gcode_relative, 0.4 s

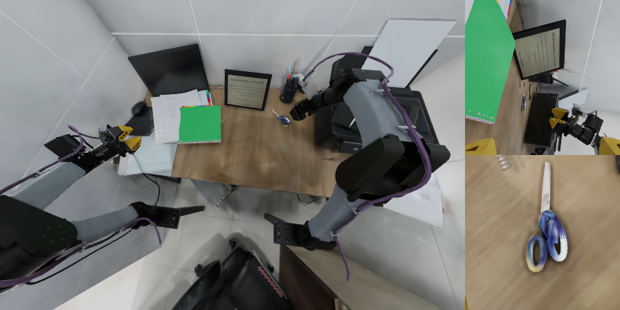R 514 -280 139, 36 35 -87, 69 -72 0, 78. L 306 390 190, 80 -58 -17, 16 -7 98, 50. Camera 102 -59 628, 33 9 -94, 11 -99 -6

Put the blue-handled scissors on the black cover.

T1 G91 G1 X12.6 Y5.5 Z-53.0 A-0.1 B0.0 C-1.8 S77.9
T2 G91 G1 X0.0 Y0.0 Z0.0 A0.0 B0.0 C0.0 S49.5
